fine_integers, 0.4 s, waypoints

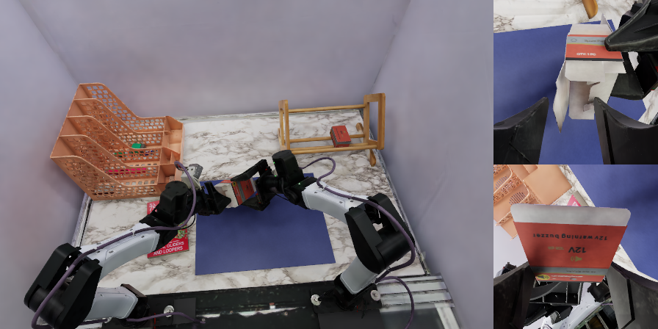R 320 -17 135, 37 75 -55, -58 -27 -77, 83. L 299 50 124, 65 -65 -39, -38 -72 58, 54. Camera -127 -18 934, 56 -2 -83, -7 -100 -2
31972,-1725,13510,-19486,9088,-287,8262,29875,4986,12443,21319,-1194,10581,5448

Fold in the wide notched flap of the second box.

31945,-1709,13684,-19488,8967,-264,6998,31945,3981,12627,21070,-1336,11071,4982
